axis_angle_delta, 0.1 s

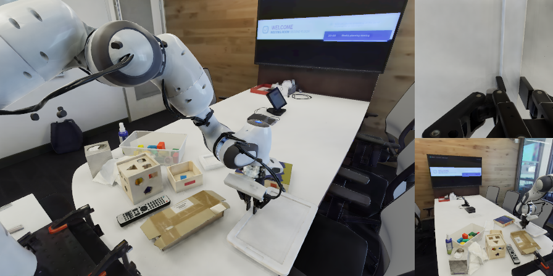R 634 -240 49, -1 -3 -100, 0 100 -3, 23. Camera 79 -489 643, 69 57 -45, 63 -78 -2

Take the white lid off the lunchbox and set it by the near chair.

position: 1.2 -0.2 -2.4; rotation: 0.60 -0.78 -0.18 1.6; gripper: 0.0
